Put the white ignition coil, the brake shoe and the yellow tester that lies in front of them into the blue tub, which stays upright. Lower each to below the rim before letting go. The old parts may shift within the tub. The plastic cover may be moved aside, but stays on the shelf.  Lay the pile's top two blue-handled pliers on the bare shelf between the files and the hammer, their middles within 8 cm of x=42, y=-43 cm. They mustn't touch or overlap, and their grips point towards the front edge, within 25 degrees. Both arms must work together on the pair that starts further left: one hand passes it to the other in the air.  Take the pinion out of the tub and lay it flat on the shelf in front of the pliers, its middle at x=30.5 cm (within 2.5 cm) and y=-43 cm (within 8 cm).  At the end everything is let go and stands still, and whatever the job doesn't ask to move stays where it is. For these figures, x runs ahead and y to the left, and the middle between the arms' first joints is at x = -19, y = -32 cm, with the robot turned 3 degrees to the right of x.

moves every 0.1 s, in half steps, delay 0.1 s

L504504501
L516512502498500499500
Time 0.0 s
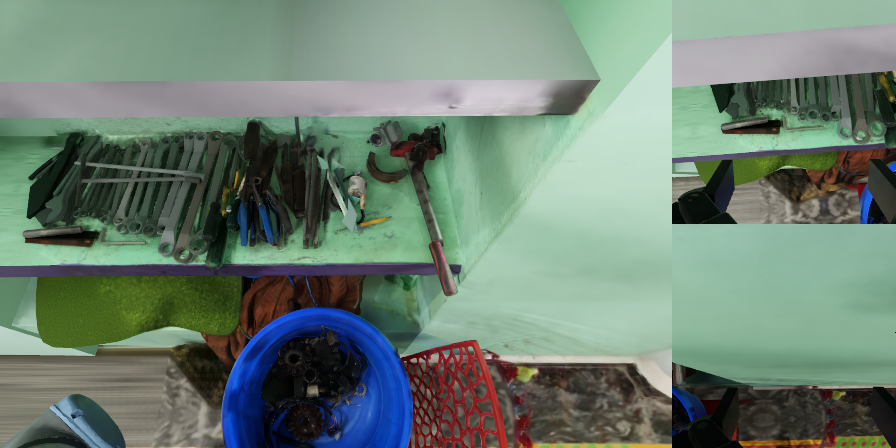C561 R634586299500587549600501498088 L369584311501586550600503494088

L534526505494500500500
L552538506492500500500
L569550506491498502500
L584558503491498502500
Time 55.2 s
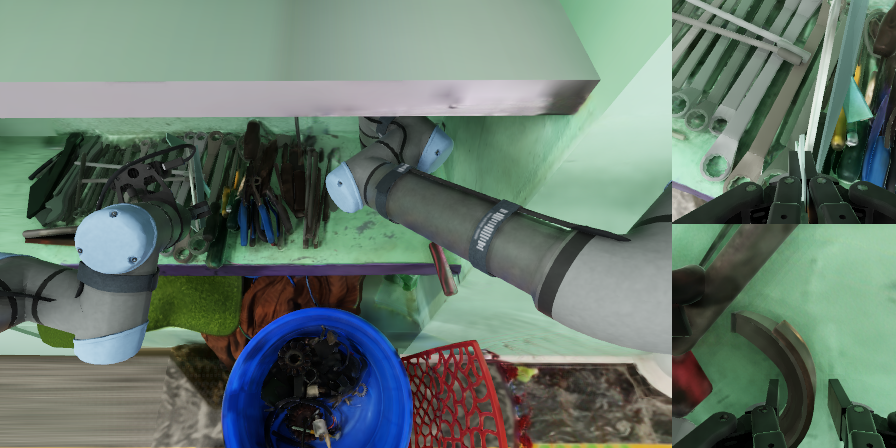C561 R527687386512598517442521421029 L426657339486580558593491535003

R500500500500500500478
R500500500500500500478
R499500502500500500478
hold
hold
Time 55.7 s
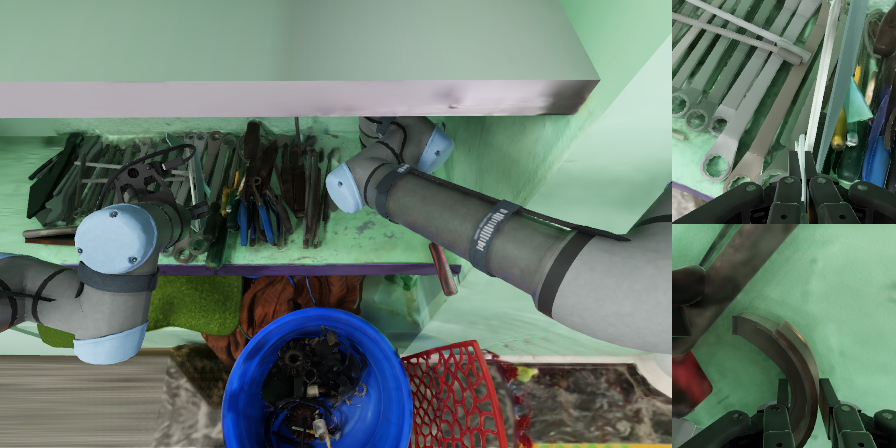C561 R527687386512598517442521421023 L426657339486580558593491535003

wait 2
R497498495
R492494492
R489492487
R486488484
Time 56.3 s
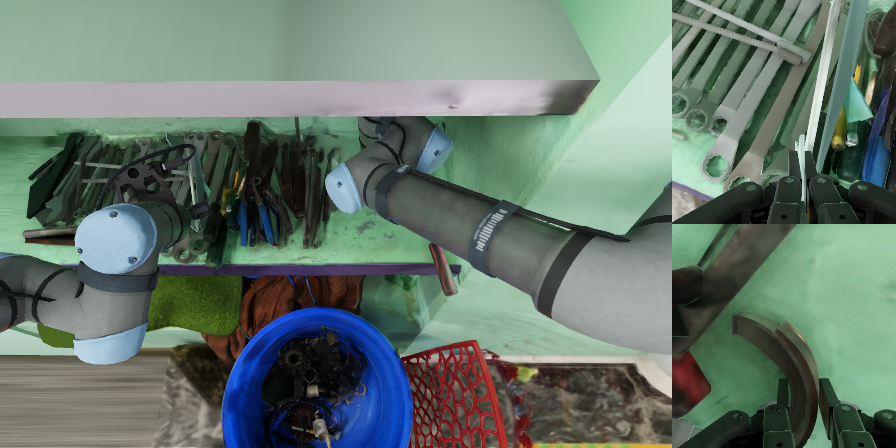C561 R527687385512598517442521421023 L426657339486580558593491535003

R487486480
R487486478
R492488483
R494484484
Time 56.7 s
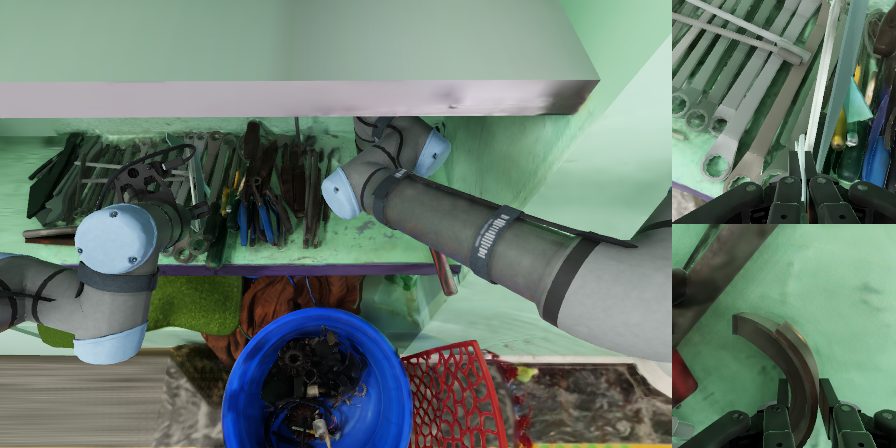C561 R525685382512598516442521421023 L426657339486580558593491535003

R492480481
R492474481
R493470486
R498468491
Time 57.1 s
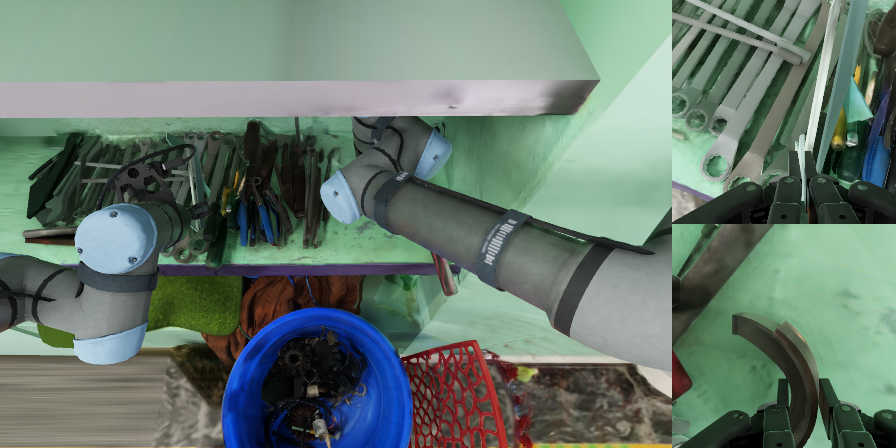C561 R524683379512598516442521421023 L426657339486580558593491535003

R498466491
R500470494
R497474495
R497482497
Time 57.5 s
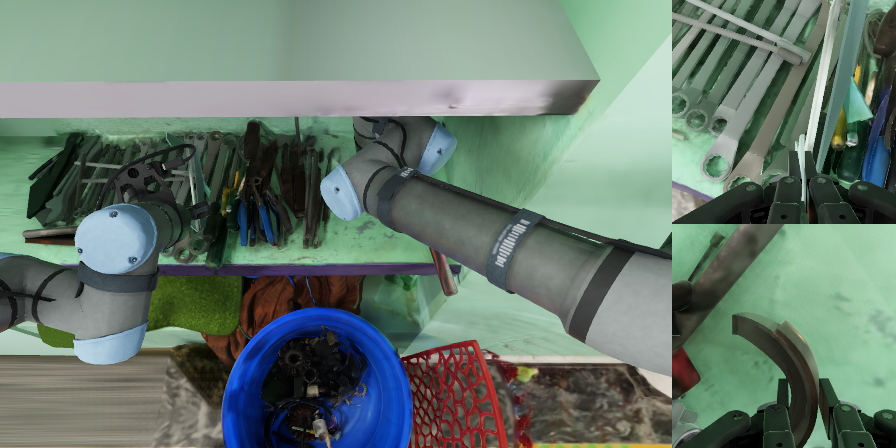C561 R524678378512598516442521421023 L426657339486580558593491535003

R496488499
R498492499
R498494501
R498494501
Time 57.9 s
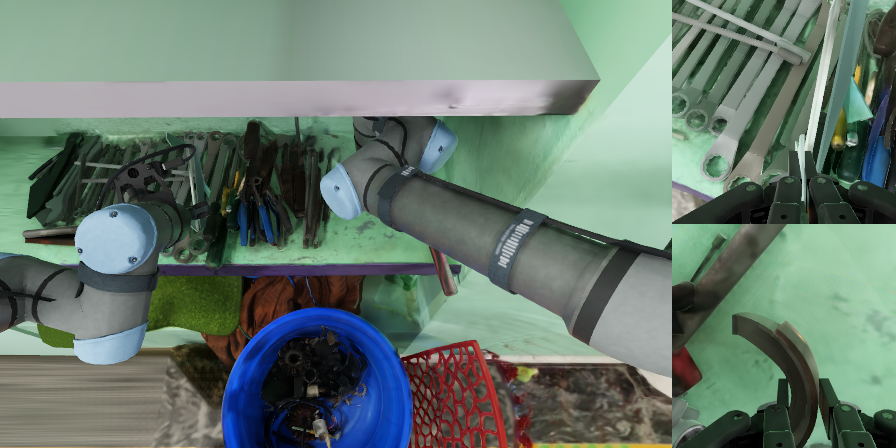C561 R524677377512598516442521421023 L426657339486580558593491535003

R498496499
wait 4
R496498491
R489496464498494501490
R477490424496488501490
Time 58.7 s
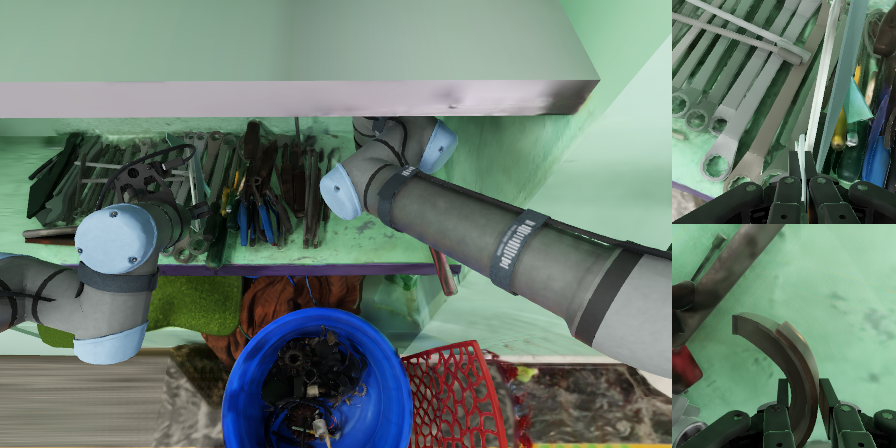C561 R523676376512598517442521421023 L426657339486580558593491535003

R469488380493482502490
R468486345493478504490
R478488316490474506490
R489490297488470505490
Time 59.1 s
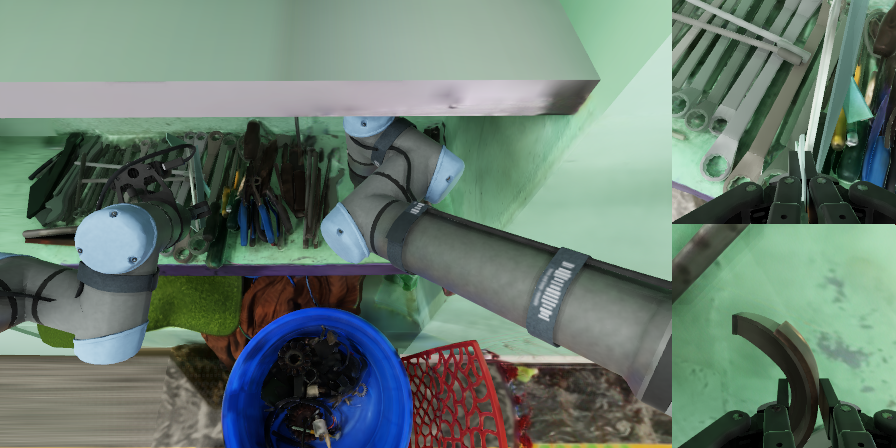C561 R519674354509599514451516414023 L426657339486580558593491535003

R508496283488468505490
R526504277488468505490
R545512282488468505490
R558518294486468505490
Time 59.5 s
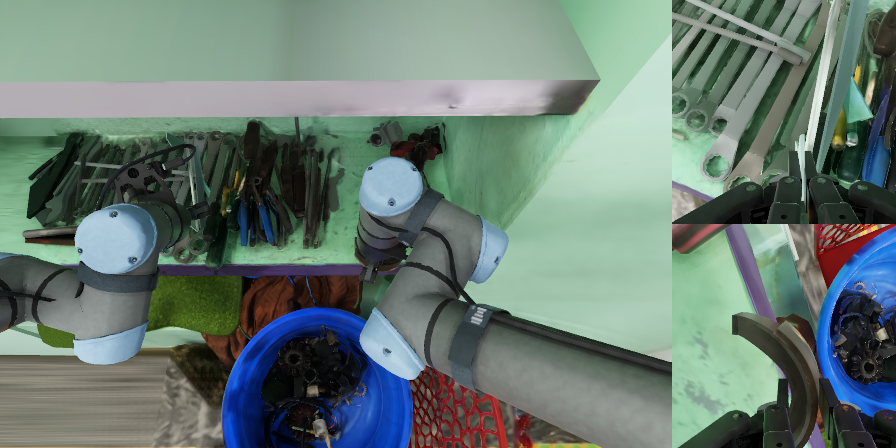C561 R521674315503600508468508405023 L426657339486580558593491535003

R570524314487470503490
R573526339489474503490
R569526371491480502490
R556522405493484502490
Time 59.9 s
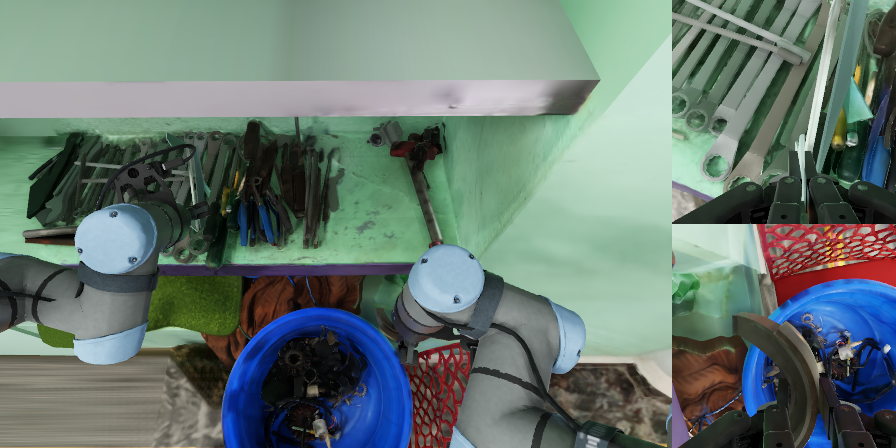C561 R533678282501600501486501401023 L426657339486580558593491535003

R536514441496490501490
R517506475
R504502493
hold
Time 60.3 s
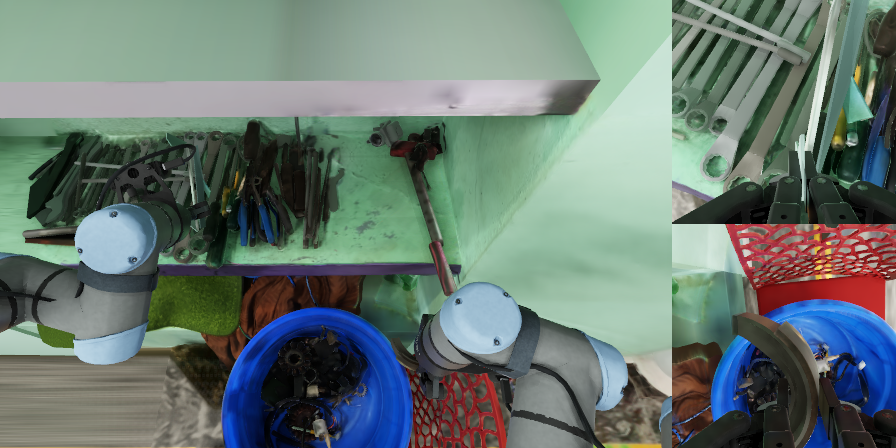C561 R539680272500600498491498400023 L426657339486580558593491535003

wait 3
R494504500
R479512501
R452522502499500498490
R425536503499498496490
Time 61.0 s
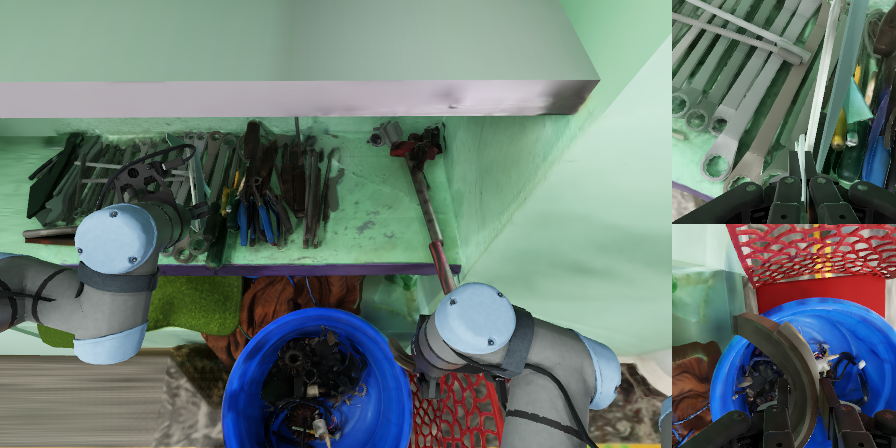C561 R537681272500600498492498400023 L426657339486580558593491535003

R402552503498498493490
R386574499498498493490
R374594492498498493490
R366618483498498491490
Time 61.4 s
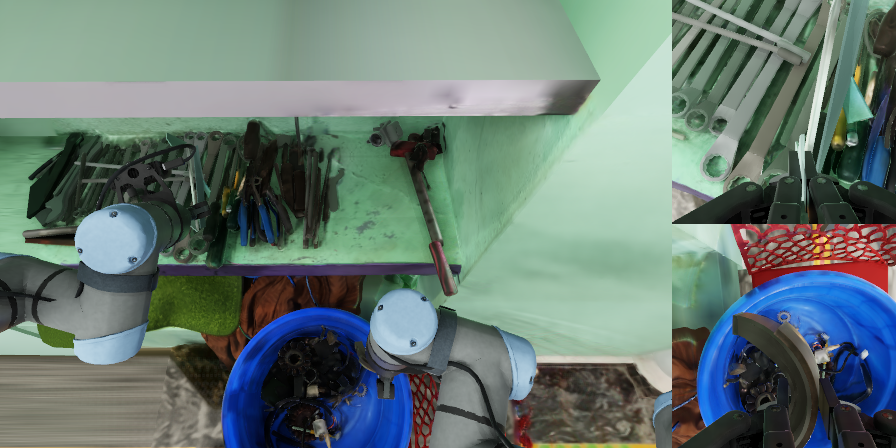C561 R519692272504600497493497400023 L426657339486580558593491535003

R364640475498498491490
R368662465499498489490
R379682456499498489490
R392696447499498489490
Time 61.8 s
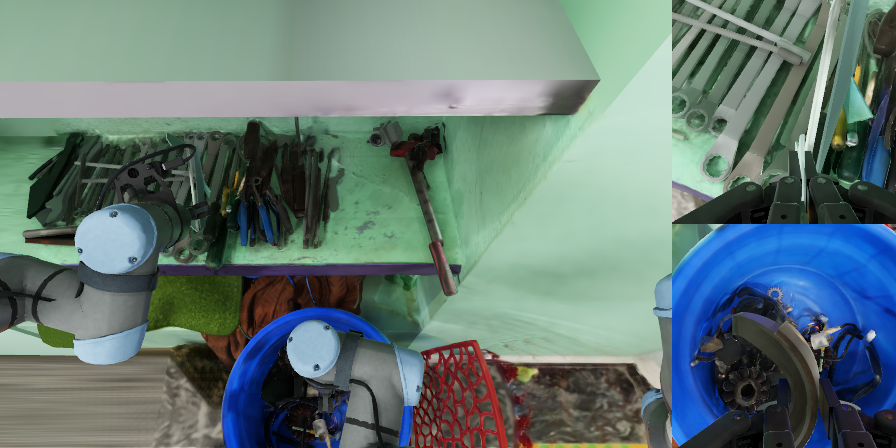C561 R495718267510599496494496400023 L426657339486580558593491535003

R412708442499498489490
R432712435501498490490
R455710434501498490490
R474702435500498492490
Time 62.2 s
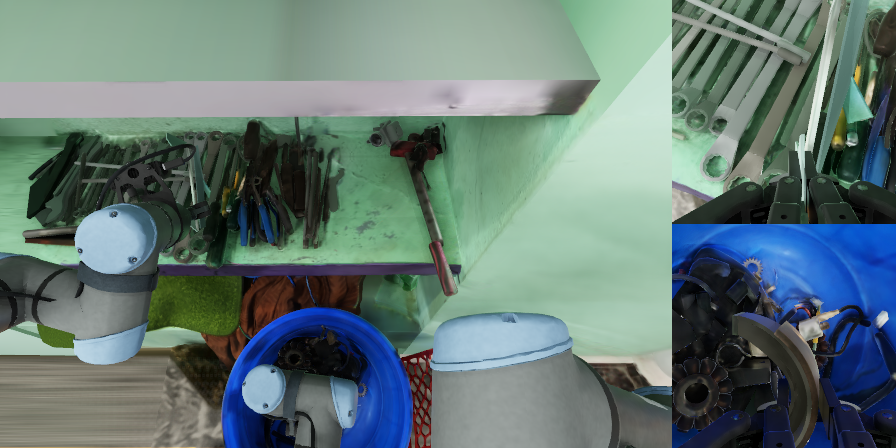C561 R479755257516599496495496400023 L426657339486580558593491535003

R491686442500498492490
R502662447502498492490
R509634457502498494490
R513600468
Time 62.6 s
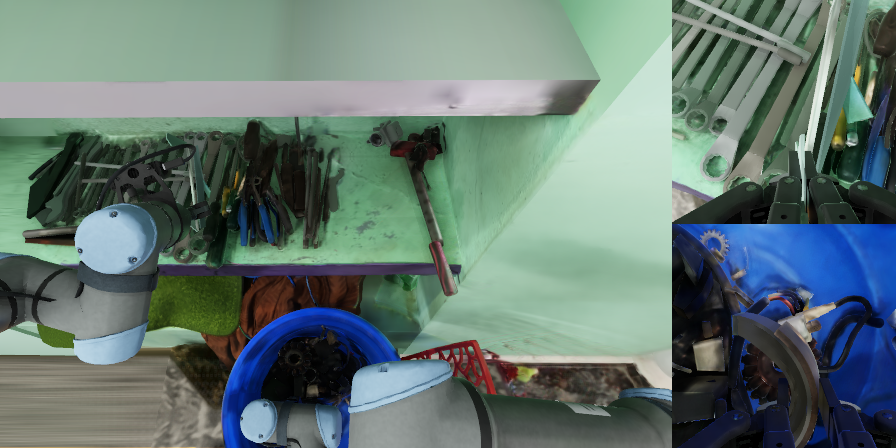C561 R477787246521598496496497400023 L426657339486580558593491535003

R509562482
R504528491
R501508498
hold
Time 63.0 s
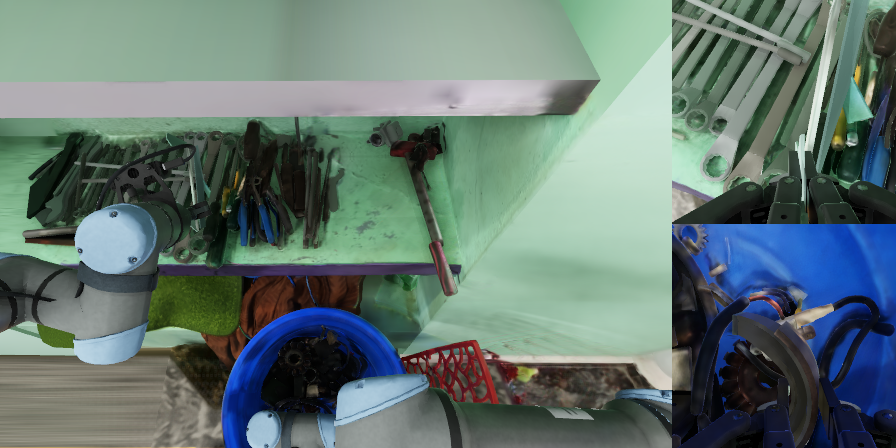C561 R479798243522598497496497400023 L426657339486580558593491535003

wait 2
R500508500
R500514500
R500516500
R500514500
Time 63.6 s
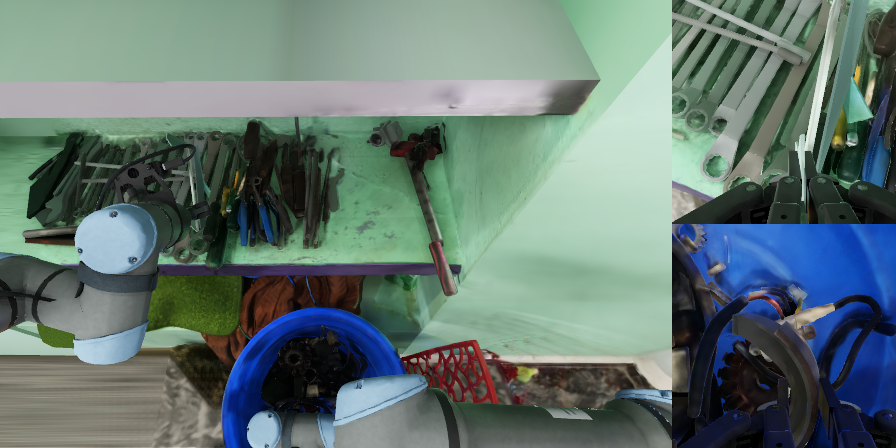C561 R479799243522598496496497400023 L426657339486580558593491535003

R500514500
R500512500
R500506500501500498524
R500502500501500498524
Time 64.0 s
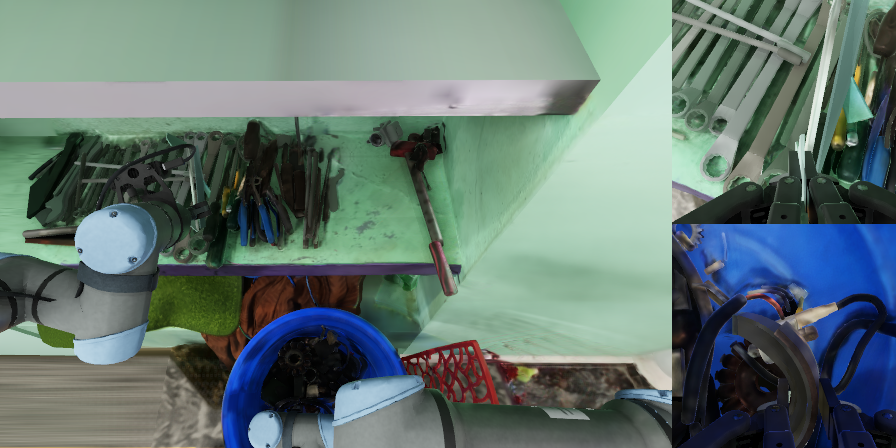C561 R479801243522597496496497400023 L426657339486580558593491535003

R500500500501500498524
R500500500500500500514
hold
hold
